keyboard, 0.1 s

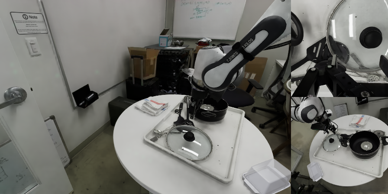R 256 431 615, 0 100 5, -62 4 -78, 72. Camera 593, 0 46 89, 100 1 0

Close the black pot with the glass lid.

> a5 f14 s5 x1
